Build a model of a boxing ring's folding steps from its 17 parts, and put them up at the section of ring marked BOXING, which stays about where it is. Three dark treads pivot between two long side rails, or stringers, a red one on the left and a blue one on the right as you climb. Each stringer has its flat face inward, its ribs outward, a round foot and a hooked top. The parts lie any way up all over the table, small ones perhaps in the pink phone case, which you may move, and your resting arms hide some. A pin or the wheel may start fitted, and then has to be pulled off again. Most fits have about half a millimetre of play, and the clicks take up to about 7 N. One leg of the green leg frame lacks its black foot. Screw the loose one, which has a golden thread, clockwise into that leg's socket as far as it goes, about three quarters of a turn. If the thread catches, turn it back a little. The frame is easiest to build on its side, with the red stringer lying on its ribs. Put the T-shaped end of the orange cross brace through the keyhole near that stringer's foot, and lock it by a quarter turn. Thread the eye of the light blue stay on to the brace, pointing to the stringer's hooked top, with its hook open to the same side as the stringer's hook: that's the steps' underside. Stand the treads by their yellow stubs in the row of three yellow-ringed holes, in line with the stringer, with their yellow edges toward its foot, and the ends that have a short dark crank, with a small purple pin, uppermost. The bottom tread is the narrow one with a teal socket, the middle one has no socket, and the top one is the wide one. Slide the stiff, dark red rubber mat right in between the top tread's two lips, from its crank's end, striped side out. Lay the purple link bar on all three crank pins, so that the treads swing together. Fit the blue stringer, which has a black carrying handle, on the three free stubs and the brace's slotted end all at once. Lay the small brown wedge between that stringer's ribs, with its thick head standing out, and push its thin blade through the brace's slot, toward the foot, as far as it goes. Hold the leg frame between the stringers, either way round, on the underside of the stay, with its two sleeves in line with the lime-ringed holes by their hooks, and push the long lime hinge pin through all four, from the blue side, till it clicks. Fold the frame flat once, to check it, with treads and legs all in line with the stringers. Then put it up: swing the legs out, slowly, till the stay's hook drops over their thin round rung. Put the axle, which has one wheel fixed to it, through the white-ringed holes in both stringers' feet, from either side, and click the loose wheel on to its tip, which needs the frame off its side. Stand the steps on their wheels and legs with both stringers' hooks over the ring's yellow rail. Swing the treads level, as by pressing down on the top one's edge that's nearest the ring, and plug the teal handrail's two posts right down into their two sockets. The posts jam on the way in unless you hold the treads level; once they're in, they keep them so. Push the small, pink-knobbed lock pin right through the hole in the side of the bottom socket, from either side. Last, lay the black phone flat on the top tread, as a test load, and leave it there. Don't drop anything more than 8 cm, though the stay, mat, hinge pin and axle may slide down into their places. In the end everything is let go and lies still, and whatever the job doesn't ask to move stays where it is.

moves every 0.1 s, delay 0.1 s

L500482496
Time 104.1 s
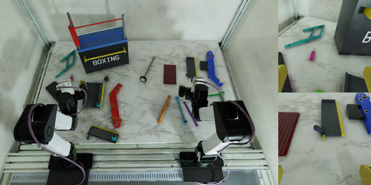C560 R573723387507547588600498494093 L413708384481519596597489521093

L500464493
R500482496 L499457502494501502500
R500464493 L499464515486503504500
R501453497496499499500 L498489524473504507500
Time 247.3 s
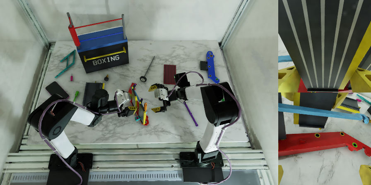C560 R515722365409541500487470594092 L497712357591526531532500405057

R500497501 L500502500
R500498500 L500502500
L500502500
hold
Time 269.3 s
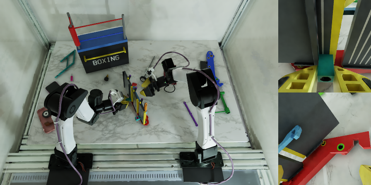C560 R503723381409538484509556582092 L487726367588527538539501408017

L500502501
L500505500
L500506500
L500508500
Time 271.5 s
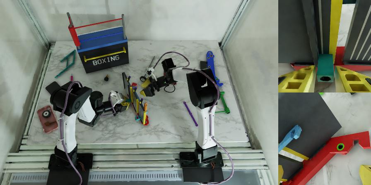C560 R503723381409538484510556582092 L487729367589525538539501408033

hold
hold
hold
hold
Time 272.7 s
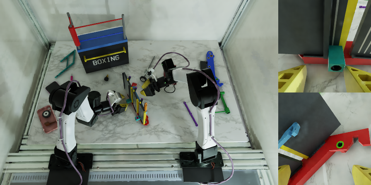C560 R505725379411542485513557581064 L483730368587527541543498410045

R569483467502523474478 L476482479503505500500
R570482470503523472488 L483484482504505500500
R571492463499523470500 L493490484504506500500
R572500457495524469500 L501496485502507500500
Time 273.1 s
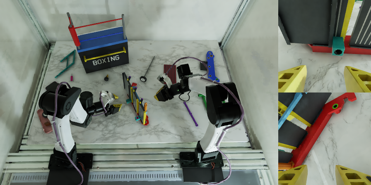C560 R522720370420560502539549578033 L475727366586527543545498411045

R574503453493525469500 L502497485502506500500
R575502451493525469500 L502496487502505500500
R576502450493525469500 L501496488502504500500
R576503447492525469500 L501494491502504499500
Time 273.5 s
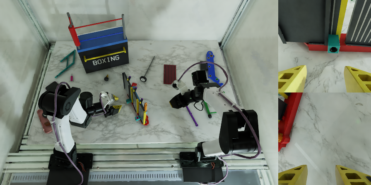C560 R545716358446581521571531564033 L475728364588527540542498409045

R577505445491525468500 L501494495503503499500
R571506447491523471500 L501496498
R565506449491521473500
R544507461491514481500
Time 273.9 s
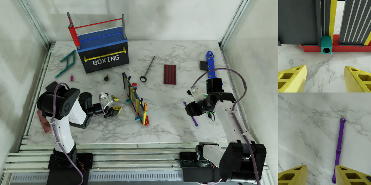C560 R567713346476593530590509543033 L476726362589526537539500408045

R525508472492508488500
R511509481494503493500
R507508486496502496500
R506507488497502497500
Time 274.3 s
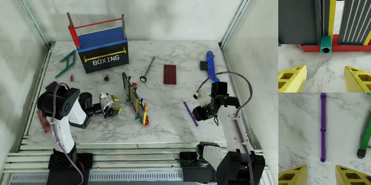C560 R574713341489596527593501536033 L476726362589526537539500408045

R505507488497502497500
R504505490498502498500
R503501495
R502500498
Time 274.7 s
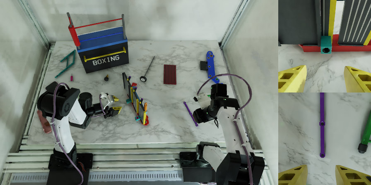C560 R575715338491597524594500535033 L476726362589526537539500408045

hold
hold
hold
hold
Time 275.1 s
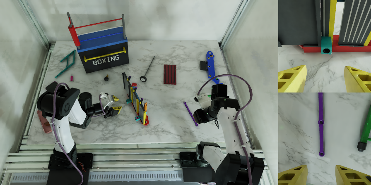C560 R575715338492597524594500534033 L476726362589526537539500408045

hold
hold
R498509502
R497518504
R496524507
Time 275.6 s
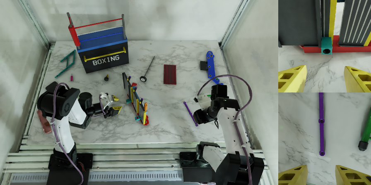C560 R575717337491597522594501534033 L476726362589526537539501408045

R497524515503500500500
R497519520505500499500
R498515521506500499500
R499511520507500499500
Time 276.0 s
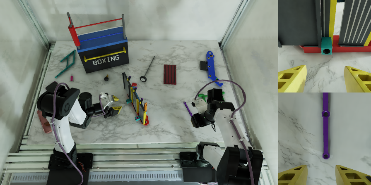C560 R574725335491598519594502534033 L476726362589526537539501408045

R499511519506500499500
R499511518505500499500
R498512517505500500500
R498511517505501500500
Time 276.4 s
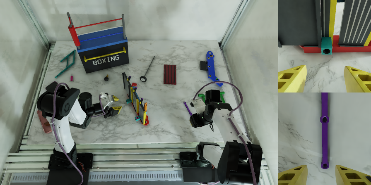C560 R574729337491598520594502534033 L476726362589526537539501408045

R498510516505500500500
R498509516505500499500
R498508516505500499500
R498506515504500499500
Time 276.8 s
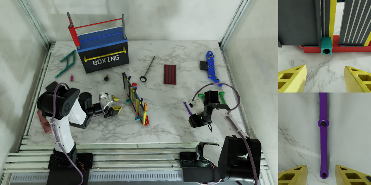C560 R574733338491597520594502534033 L476726362589526537539501408045

R499506514504500500500
R499507514504500500500
R498507513504500500500
R499504512504501500500
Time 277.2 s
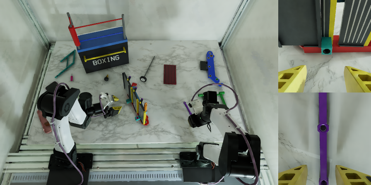C560 R573735339491597521594501534033 L476726362589526537539501408045

R499502512504501500500
R499500511504500500500
R499500510503500499500
R499501509503500499500
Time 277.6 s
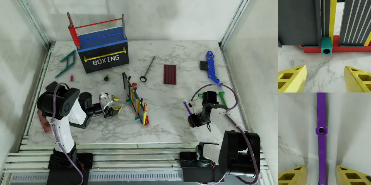C560 R574735340491597522594501534033 L476726362589526538539501408045

R499501509
R499500508
R499500505
R499500503
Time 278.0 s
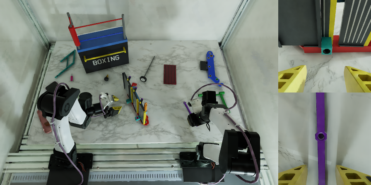C560 R573736342491597523594500534033 L476726362589526538539501408045

hold
hold
hold
hold
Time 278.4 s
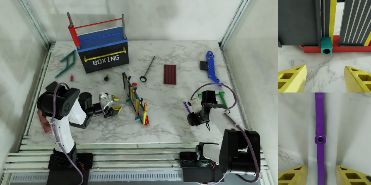C560 R573736343492597524594500534033 L476726362589526538539501408045

R500500499500500500468
R500500499500500500468
R500500499500500500488
R500500499500500500494
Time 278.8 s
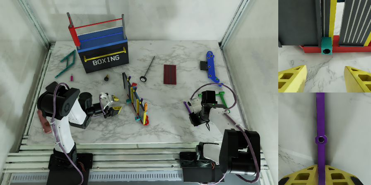C560 R573736343492597524594500534007 L476726362589526538539501408045

R500500499500500500494
R500500499500500500494
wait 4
L503478508505504496540
L506456515510507491540
R500489499 L508436519514512488527
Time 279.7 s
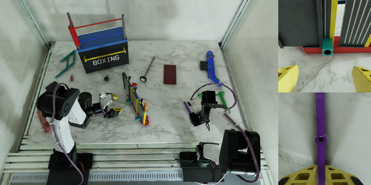C560 R573736343492597525594499534007 L476724363589524538539503408075

R500478499 L510428518516516486508
R499460501 L509428510515520488500
R498445504 L507431504514521489500
R487438518499499501494 L506452499509517493500
